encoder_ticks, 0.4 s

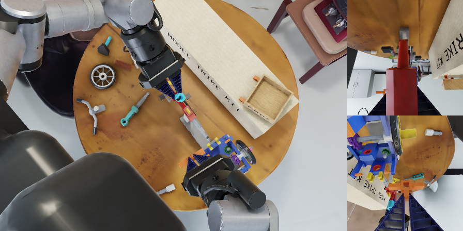R joints -14 -31 38 -113 -44 68 54, 248 -14 215, 8 47 -88, -98 17 1, 10. L joints -38 43 -52 -54 115 60 19, 333 136 167, -7 -66 -74, 99 -10 0, 13. Camera 166 -33 1312, 11 12 -99, 74 -67 0
1891,1695,2477,765,1548,2819,2664,10,1612,2534,1454,1438,3362,2726,2266,13

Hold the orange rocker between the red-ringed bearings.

1821,1674,2441,865,1445,2811,2571,0,1612,2534,1454,1438,3362,2726,2266,0
